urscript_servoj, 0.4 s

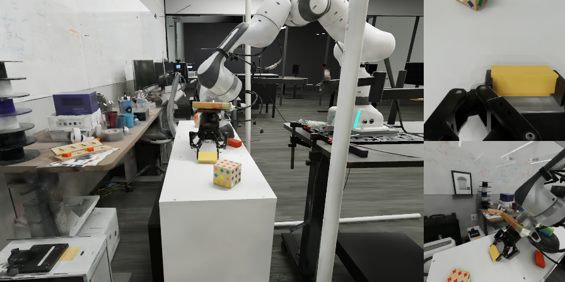R joints 14 52 -1 -95 73 133 46, 638 286 18, 4 74 -67, 100 -5 0, 64. Camera 641 1076 321, -2 -95 -30, -100 2 1
servoj([0.2377, 0.9080, -0.0122, -1.6506, 1.2824, 2.3282, 0.8030])
rq_move(71)

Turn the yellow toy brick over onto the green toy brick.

servoj([0.2420, 0.8995, -0.0162, -1.6542, 1.2733, 2.3214, 0.8182])
rq_move(187)
